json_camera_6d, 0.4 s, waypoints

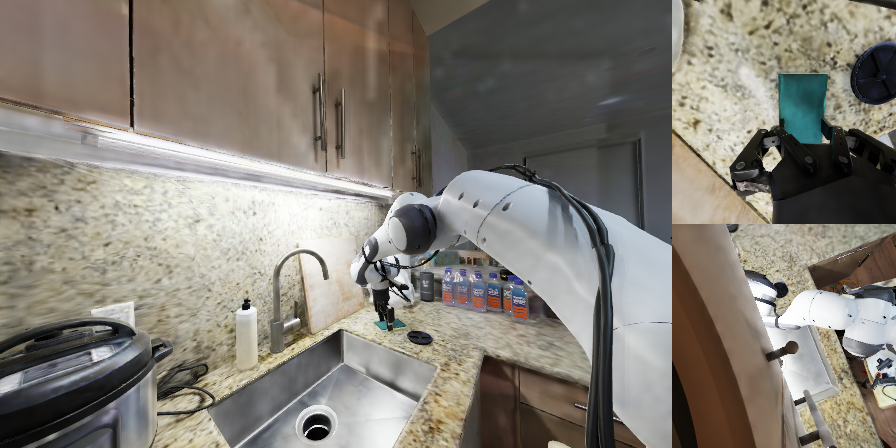R 212 427 895, 17 99 -2, 27 -6 -96, 63. Camera 587, -2 -100 1
{"arm": {"position": [0.212, 0.427, 0.895], "rotation": [0.949, -0.157, 0.273, 0.266, -0.063, -0.962], "gripper": 0.063}}

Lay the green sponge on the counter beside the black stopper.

{"arm": {"position": [0.212, 0.419, 0.892], "rotation": [0.956, -0.123, 0.268, 0.263, -0.056, -0.963], "gripper": 0.089}}
